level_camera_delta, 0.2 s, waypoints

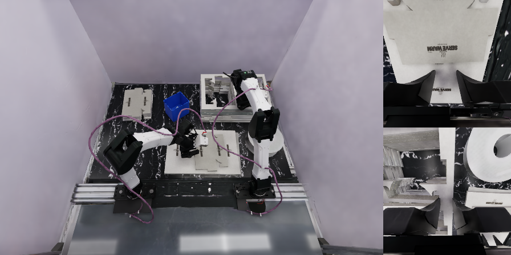R 309 805 639, 49 86 9, 0 11 -99, 34. L 9 914 402, 54 84 0, 4 -2 -100, 60. Camera 956, 1 85 52, 100 -2 0

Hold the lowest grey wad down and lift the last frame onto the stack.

R501523501494500500466 L504502505501501499501
